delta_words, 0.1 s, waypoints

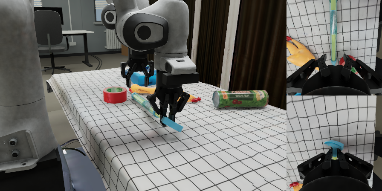R 74 282 619, 0 100 0, -95 0 -32, 15. L -21 246 879, -1 100 0, -95 -1 -32, 62. Camera 337, 0 32 95, 100 -1 0

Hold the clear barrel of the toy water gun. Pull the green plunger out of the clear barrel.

R right 1 down 12 near 1 ccw 1 close 15 L right 2 down 4 near 6 ccw 1
